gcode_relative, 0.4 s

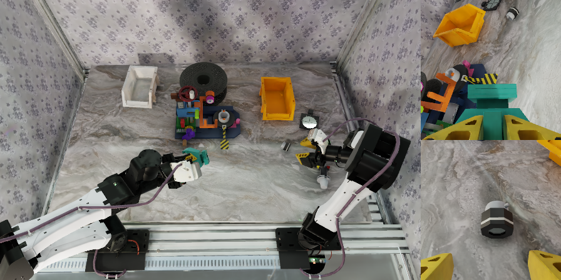R 304 -328 44, 41 77 -50, 88 -47 -1, 50. L 192 53 190, 52 -74 -43, -80 -26 -53, 10. Camera -161 -6 947, 49 1 -87, -1 -100 -1

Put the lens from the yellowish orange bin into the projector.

T1 G91 G1 X12.2 Y12.7 Z-10.8 A-0.4 B-0.3 C-0.4 S50.3
T2 G91 G1 X0.0 Y0.0 Z0.0 A0.0 B0.0 C0.0 S0.0
